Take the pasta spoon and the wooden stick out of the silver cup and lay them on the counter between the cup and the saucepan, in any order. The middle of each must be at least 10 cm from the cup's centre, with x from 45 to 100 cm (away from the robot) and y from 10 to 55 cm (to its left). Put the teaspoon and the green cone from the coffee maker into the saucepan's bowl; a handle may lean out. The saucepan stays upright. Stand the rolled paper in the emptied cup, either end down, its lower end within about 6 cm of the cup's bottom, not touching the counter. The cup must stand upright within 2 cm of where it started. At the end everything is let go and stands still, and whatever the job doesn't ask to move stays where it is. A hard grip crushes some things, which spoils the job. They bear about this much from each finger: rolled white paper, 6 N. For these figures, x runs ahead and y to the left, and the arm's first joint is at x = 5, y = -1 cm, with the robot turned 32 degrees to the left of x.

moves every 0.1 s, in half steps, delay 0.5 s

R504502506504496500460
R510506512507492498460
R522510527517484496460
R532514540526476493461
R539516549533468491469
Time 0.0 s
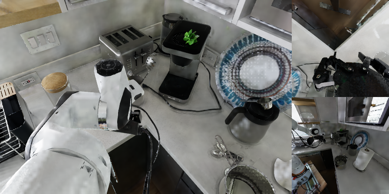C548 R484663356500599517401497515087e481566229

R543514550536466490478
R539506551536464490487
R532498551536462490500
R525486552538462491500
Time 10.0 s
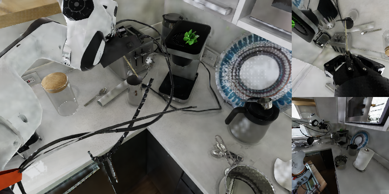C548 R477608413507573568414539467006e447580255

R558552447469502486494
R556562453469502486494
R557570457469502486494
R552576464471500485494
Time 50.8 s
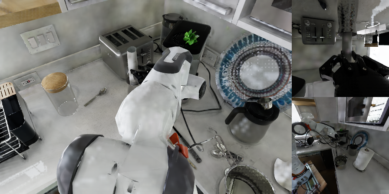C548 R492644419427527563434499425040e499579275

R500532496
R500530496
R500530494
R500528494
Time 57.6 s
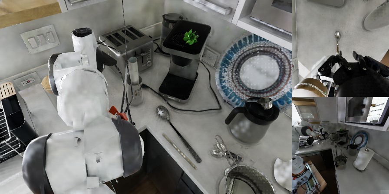C548 R444674414493599513577513438050e479590290

R500524545498500493500
R499524538498500493500
R499522530497500492500
R500522528497500492500
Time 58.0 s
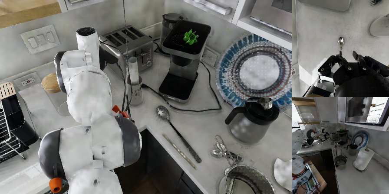C548 R443679424493599512577513437050e477601299

R501522526497500492500
R501522526499500491500
R500522522499500491500
R499518515499500491500
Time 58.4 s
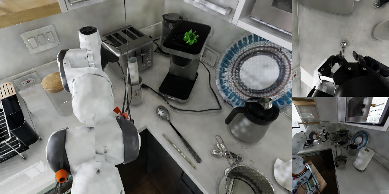C548 R443681429493599513577513437050e476608303

R499516508497500492500
R500512506497500492500
R502512505497500492500
R500514504498500493500
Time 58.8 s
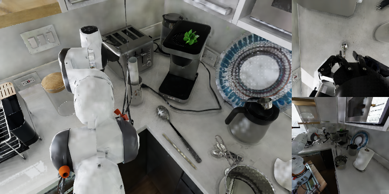C548 R443682432493599512576513437050e475614306

R500510506500500494500
R499500508
R502490507
R504484506
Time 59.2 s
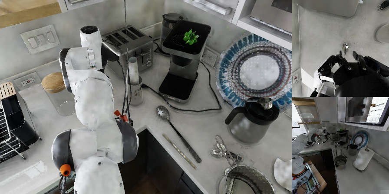C548 R443683433493599512576513437050e474616307

R505486504
R504492500
hold
R500504496
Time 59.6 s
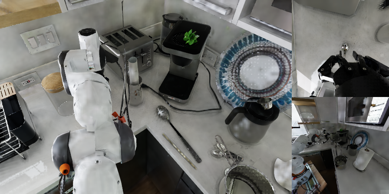C548 R443686433496599511577509437050e473620308

R500504496
R500504496
R500504496
R500504496
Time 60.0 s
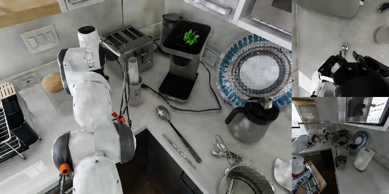C548 R443684434497599512577510437050e472620308

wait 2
R500496500
R499494502
R497494501
R497494501
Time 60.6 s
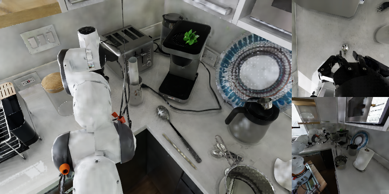C548 R443685433497599511577509437050e473620308

R497496501
hold
hold
hold
hold
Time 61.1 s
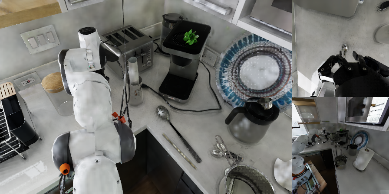C548 R443685433497599511577509437050e473620308

hold
hold
hold
R500508500
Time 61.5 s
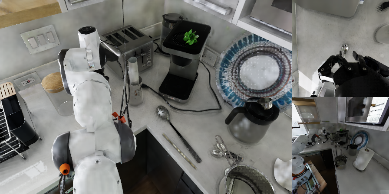C548 R443684434496599511577510437050e473620308

R499516502
R499540502
R499558504
R498570506
R499574508
R498568512
R499562515
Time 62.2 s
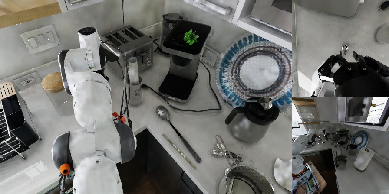C548 R443685434496599511577510437050e473620308

R499546515
R501536515
R501522515
R501514513
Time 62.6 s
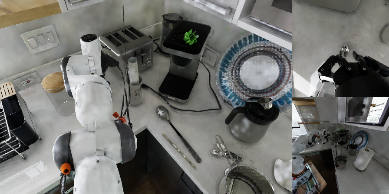C548 R443694433496599511577510437050e473621308

R501510513
R501510513
R501510513503500499460
R501510513503500499460
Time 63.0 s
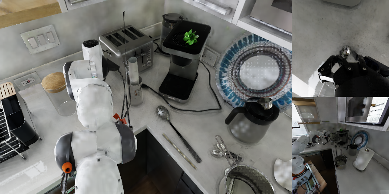C548 R443700433496599510577510437050e473623309

R501508513503500499460
R500506511503500499462
R499504508500500500468
R498504506500500500468
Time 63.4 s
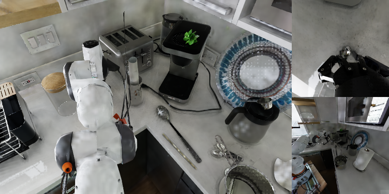C548 R443700433496599510577510437048e473623309

R497504501500500500468
R499504497
R498504493
R498504493
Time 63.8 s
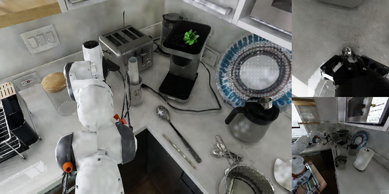C548 R443701435496599511577510437032e473624310

R498504493
R500494494
R503482493
R511460489
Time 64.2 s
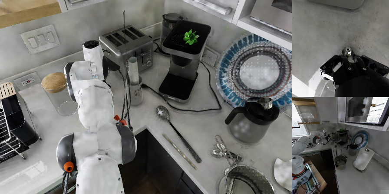C548 R443701436496599512577511437032e473626310

R518436486
R523430485
R527428485
R523442483
R515458482
R509472482
R507478481
R507480481
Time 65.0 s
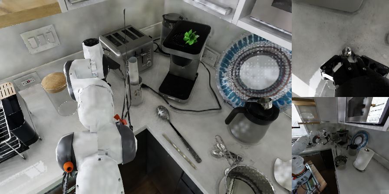C548 R444697436496599513576511436032e473625310

R509478482
R506480483
R506486483
R503496486
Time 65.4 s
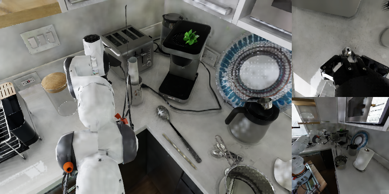C548 R445694436497599513576511436032e474623309

R502506490
R500510496
R498508499
R499504504
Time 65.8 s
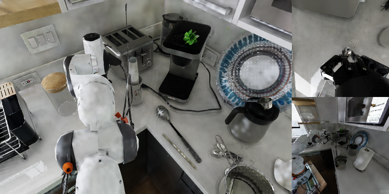C548 R446691435497599513576511436032e474620309

R497500507
R497498507
R497498507
R497498507
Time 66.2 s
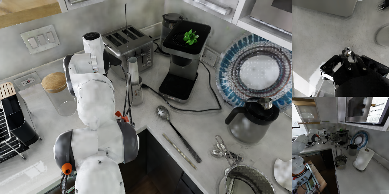C548 R447691433497599511577509437032e475618308

R497498507
R497498507
R497498507
R498500506
R498502506
R497504503
R497504503
R497504503
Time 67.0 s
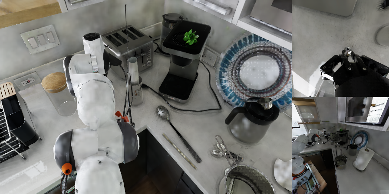C548 R447691433497599511577509437032e475618308

R498504493500504500490
R500504483499510497490
R504504455496522494490
R506502427493532491490
R512494400492540486490
R519486381491546484490
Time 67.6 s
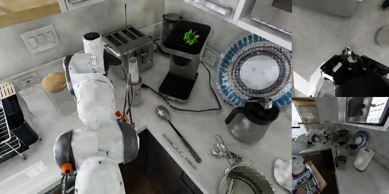C548 R447690433497599512577510437032e475618308

R528482369491548479490
R534482363491550478490
R539484363491550478490
R543484362494550476490
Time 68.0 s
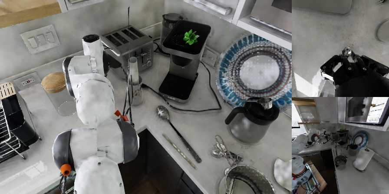C548 R445693431497599510571509430032e475615306

R548484366494552476490
R552482368494552476490
R558476370492554476490
R561472371492554476490
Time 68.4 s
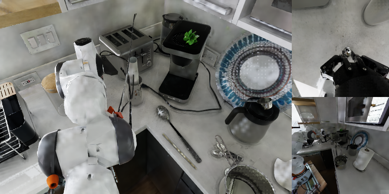C548 R445692417503600505554502416032e474603299

R567466373490556475490
R571462379490556475490
R577458386490558475490
R581456394491558473490
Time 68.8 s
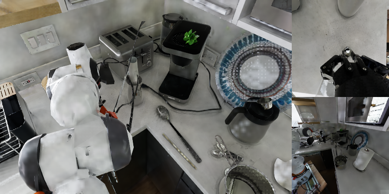C548 R447691402510599499532495405032e473593291

R584452401490558475490
R587448407490556475490
R590444414490556475490
R592442419490556477490
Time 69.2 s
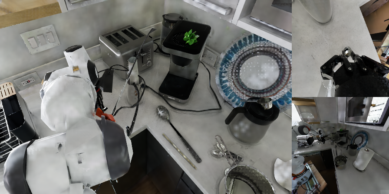C548 R453688389516598490505489401032e473586285

R593440428490556477490
R595440435491556479490
R593438445490554481490
R592436454492552482490
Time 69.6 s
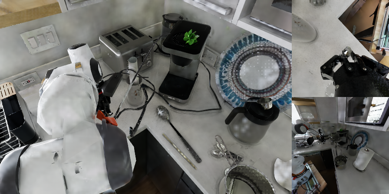C548 R462682379520596480477485404032e475582280

R592434460491552484490
R589434463490552486490
R588434465490550486490
R586436464490550486490
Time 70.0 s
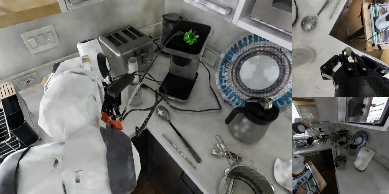C548 R474675371522593470452484414032e478580277

R587442462490548486490
R585446462490548486490
R586452458490546486490
R588454454490544488490
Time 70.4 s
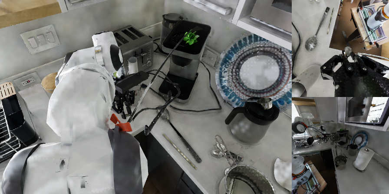C548 R487667368520590462433485428032e481579277

R586458453490544488490
R586460449490542488490
R585462444490540488490
R582464441490538488490
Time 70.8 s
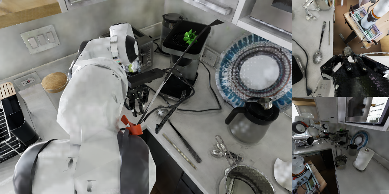C548 R500659364516588456418487444032e484579277

R582468437492536488490
R581472432492534488490
R579472425491532490490
R580474419491530490490
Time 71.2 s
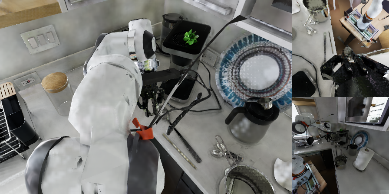C548 R513654359512586451409489460031e487579277

R578476412491526490490
R578480407493524491490
R576484400492522488490
R576488396492520488490
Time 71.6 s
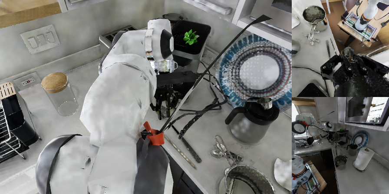C548 R526651354507585448404492474032e491579277

R574492395493518489490
R573496397493516489490
R574498400495516490490
R576500400495514490490
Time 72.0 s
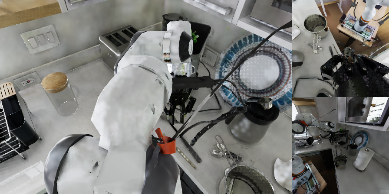C548 R537650346502584446401493484031e494578275

R576502400497512490490
R576502400497512490490
R573502402497510492490
R573502402497510492490
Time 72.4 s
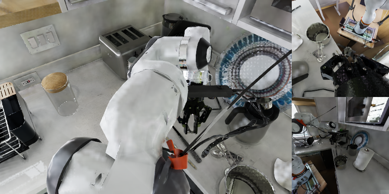C548 R548649335499582443400494493031e497576270

R573502402497510492490
R573502402495510492490
R573502402494510493490
R573502403496510494490
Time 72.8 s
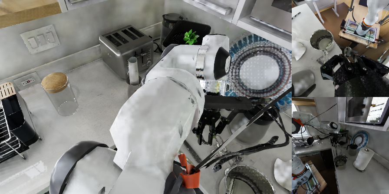C548 R559650325497582443400497500031e499574266

R573502403496510494490
R573502403497510492490
R570504405495510492490
R570506405494510493490
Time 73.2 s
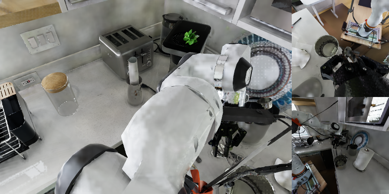C548 R570651315495581442400499506031e501573263

R564520409494508493490
R562532414494508493490
R551556427493506495490
R540572438493504497490
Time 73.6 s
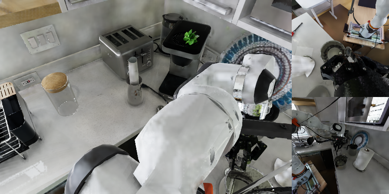C548 R581651304493581442401500512031e504573261

R526588454491502496490
R514596463493502497490
R505570470493502497490
R499568470494504498490
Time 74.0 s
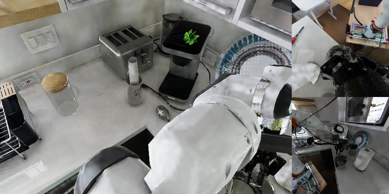C548 R590654295492582443401502517031e506573260

R496562471
R496554471499506497490
R494552470501506496490
R493550472503506497490
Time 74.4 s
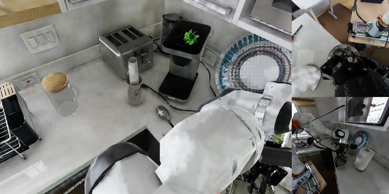C548 R594666291492581442401503517032e508575262

R492544471503508497490
R489540472505508498490
R489536472505508498490
R486532474505508498490
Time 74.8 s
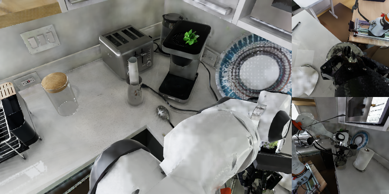C548 R595673291493581442401503516032e509576264

R486530474503508497490
R484524475503508497490
R484522475503506499490
R484522475504506500490
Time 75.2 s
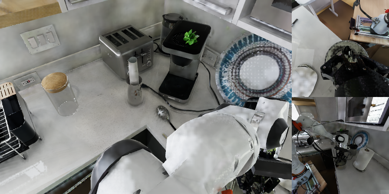C548 R596679290494583444401503516032e509576264

R484518475503506499490
R484514475503508499490
R483508477503508499514
R483506477503506499512
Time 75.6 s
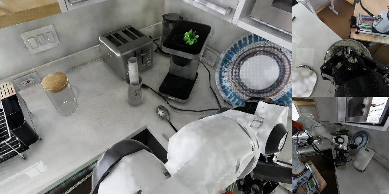C548 R596682290495584446401504516031e510576264

R485506477501506498512
R485504477501506498506
R486500480
R492496486
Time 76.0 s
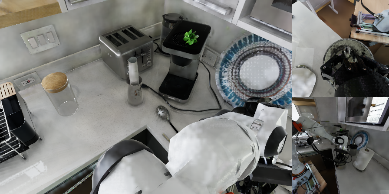C548 R596684289495584447401504516031e510576264

R497494492
R501494496
R503496497
R505500498
